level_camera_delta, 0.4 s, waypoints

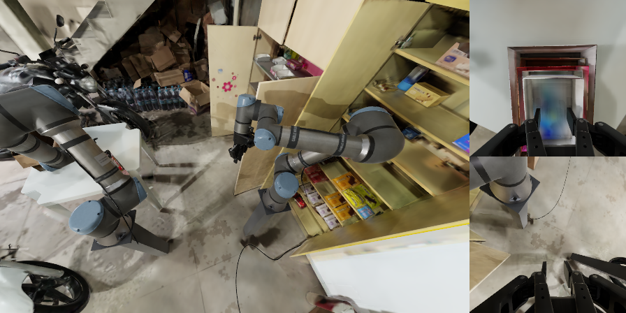R 84 642 471, -1 95 -30, -70 -22 -68, 30. L -822 989 616, -1 100 1, 66 0 75, 45. Camera 1078, 8 79 61, 99 -11 0

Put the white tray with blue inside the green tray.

R500500500500500500499 L497511503500500500540
